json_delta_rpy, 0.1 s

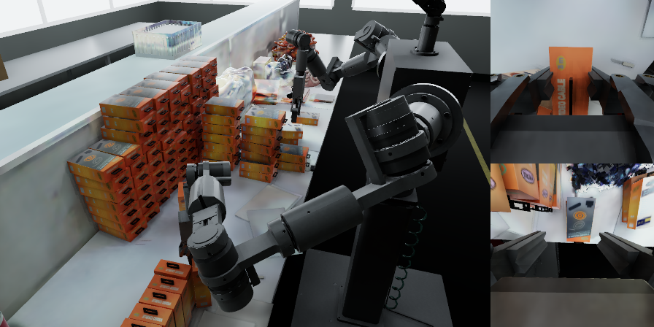R 333 -476 272, 2 1 -100, 0 -100 -1, 74. L 476 340 136, 7 -16 -98, -89 -46 1, 38. Camera 123 1049 942, 24 -82 -51, -96 -28 0

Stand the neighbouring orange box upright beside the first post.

{"left": {"position": {"x": -0.5, "y": 0.0, "z": 6.7}, "grip": 0.46}}
